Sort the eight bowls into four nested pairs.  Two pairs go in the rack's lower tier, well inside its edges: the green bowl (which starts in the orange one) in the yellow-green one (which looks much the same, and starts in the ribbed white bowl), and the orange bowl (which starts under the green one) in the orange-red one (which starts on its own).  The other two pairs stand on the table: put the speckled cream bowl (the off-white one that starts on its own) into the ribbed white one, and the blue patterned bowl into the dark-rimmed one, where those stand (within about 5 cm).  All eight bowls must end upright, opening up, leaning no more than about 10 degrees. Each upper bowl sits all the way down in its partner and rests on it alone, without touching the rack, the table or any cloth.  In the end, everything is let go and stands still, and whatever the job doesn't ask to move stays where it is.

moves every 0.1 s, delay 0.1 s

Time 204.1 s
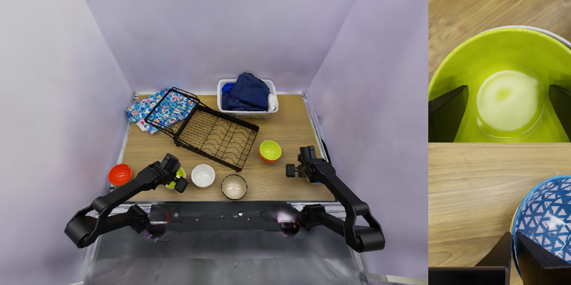C560 R615725339529590532596475486002 L451728334515592537584508446071

L500500500500500500514
L500500500500500500514
R500491500 L500492500500500500514
R500483500 L500484500500500500514
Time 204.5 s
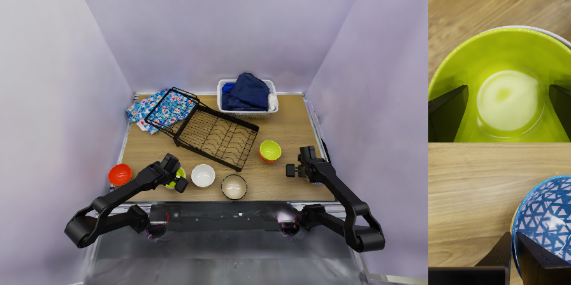C560 R614724339528591531596475486002 L451728334515592537584508446071

R491471498500496500499 L501470502500500500514
R482464497500491500499 L502461503500500500514
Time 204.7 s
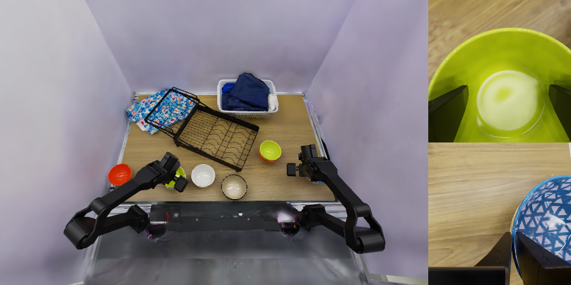C560 R613719339528591532596475488002 L451723334515592536584508446071

R480469497500491500499 L502465503501500499514
R484478497500492500499 L502474502501500499514
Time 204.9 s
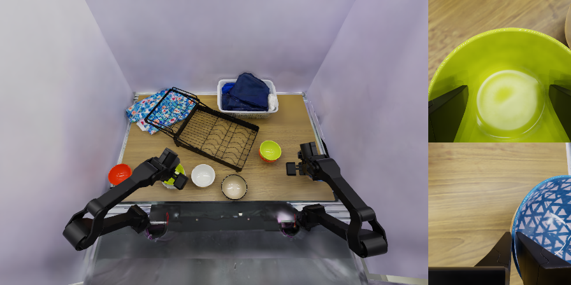C560 R609712338525591534597475496002 L451715335515592537584508446071

R491489498500496500499 L502488501500500500514
R498495500 L501495501500500500514
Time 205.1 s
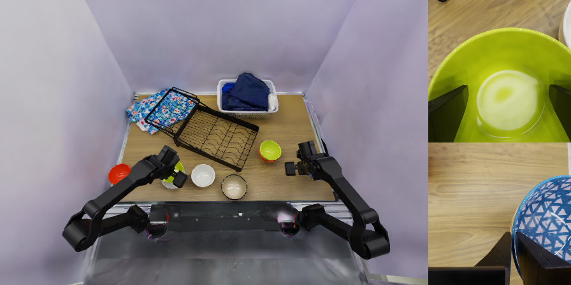C560 R607709338524591534597475499002 L452712335515592537584508446071

L500500500500500500514
L500500500500500500514
